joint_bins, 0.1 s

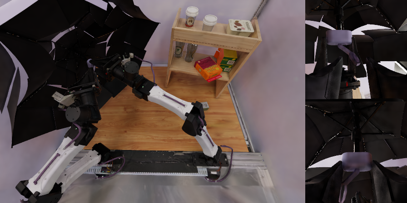R joints 58 129 129 12 -3 97, 321 281 431, 48 85 20, 1 22 -98, 48. L joints -31 37 45 19 -50 -67, 261 275 446, 90 35 28, -25 -13 96, 38. Camera -114 13 855, 51 2 -86, 2 -100 -1

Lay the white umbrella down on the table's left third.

128 128 127 129 128 128 16 123 122 130 112 129 134 121
